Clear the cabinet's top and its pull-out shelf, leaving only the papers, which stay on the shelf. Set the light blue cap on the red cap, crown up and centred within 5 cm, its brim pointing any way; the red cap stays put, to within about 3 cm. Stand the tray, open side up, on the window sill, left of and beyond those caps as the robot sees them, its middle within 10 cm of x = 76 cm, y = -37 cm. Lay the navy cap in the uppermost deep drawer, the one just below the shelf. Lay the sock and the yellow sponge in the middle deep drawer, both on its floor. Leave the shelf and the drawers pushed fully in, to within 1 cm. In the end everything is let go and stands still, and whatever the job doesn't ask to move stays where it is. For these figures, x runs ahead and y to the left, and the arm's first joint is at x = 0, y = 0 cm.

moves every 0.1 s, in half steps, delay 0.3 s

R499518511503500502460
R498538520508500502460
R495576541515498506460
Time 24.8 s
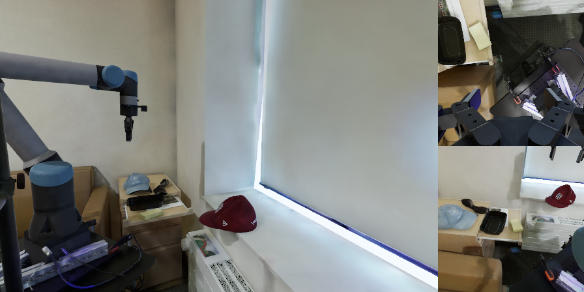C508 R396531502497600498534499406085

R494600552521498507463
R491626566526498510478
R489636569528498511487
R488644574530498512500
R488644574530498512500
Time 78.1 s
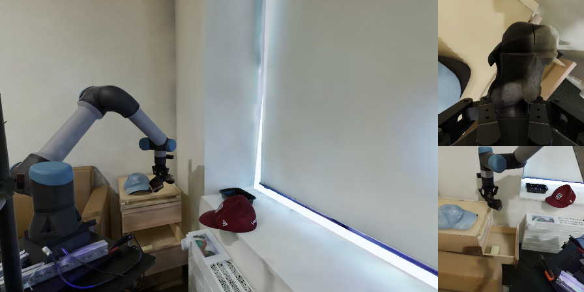C508 R406608599499600499583500444032

R518618414501546498490
R507636442501528498490
R496656470500510500490
R493658480
R491660488
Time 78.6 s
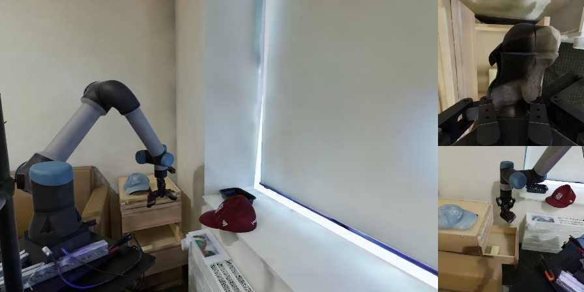C508 R414629572500600500545500411032

R491660488
R490660490
R490660490
R490654490
R490646490
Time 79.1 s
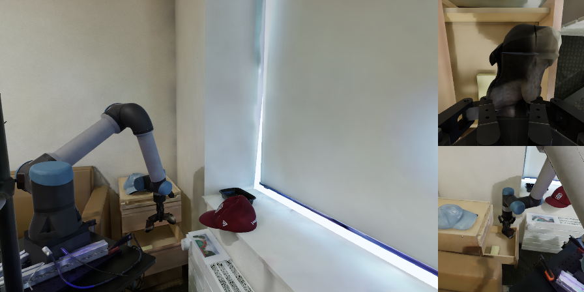C508 R412666568500600500543500410032

R492622493
R495602497
R497578501
R497566501
R497558501
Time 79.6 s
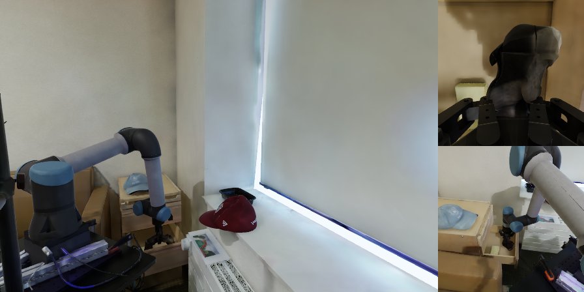C508 R410697566500600499543500410032

R497558501
R498550503
R498540503
R498522503
R497508501
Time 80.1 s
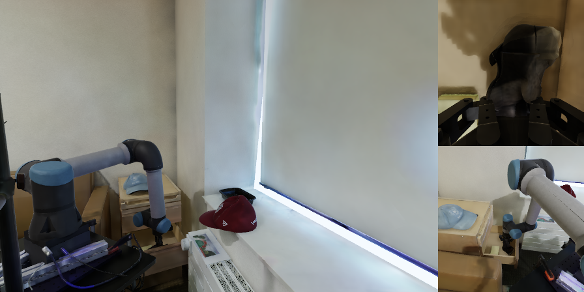C508 R410712565500600499543500410032

hold
hold
R498498503
R498498503
hold
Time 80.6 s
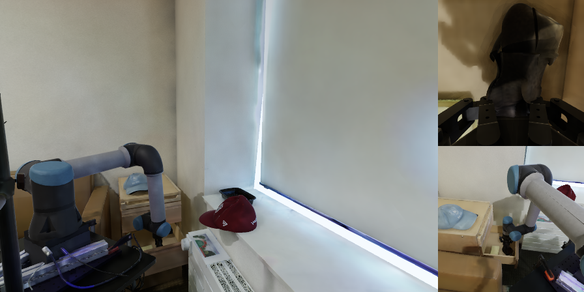C508 R410714566500600499543500410032

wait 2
R499498502500500500540
R499498502500500500540
R502498501500500500540
R502498501500500500540
R502498501500500500533
R500500500500500500520
R500500500500500500507
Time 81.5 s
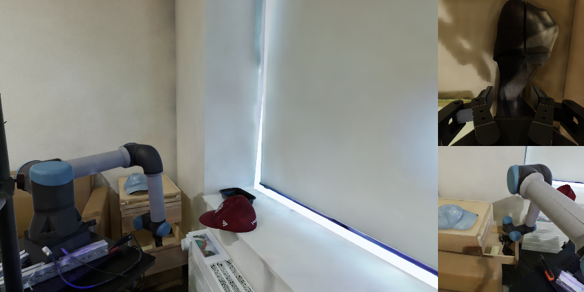C508 R410714566500600500543500410064

hold
hold
hold
hold
hold
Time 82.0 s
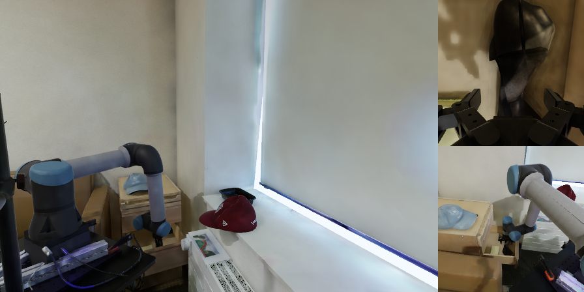C508 R410714566500600500543500410084

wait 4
R500478500
R500456500
R499420493500488500500
R499404486500474500500
R499400469500446500500
R499408461500430500500
